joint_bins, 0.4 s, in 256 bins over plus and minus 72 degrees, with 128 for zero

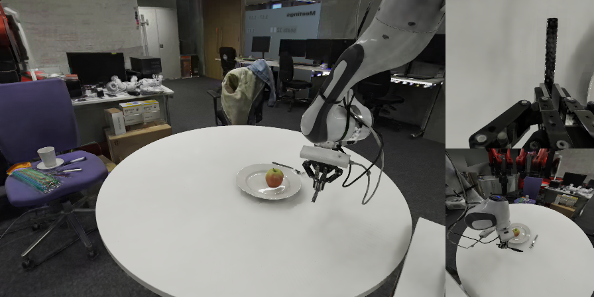R joints 3 21 -23 -140 23 158 37, 442 -189 68, 1 0 -100, 98 22 1, 10. Camera 183 556 560, 63 -65 -43, -72 -69 -1

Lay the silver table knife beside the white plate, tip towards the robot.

152 140 121 145 136 119 204 0
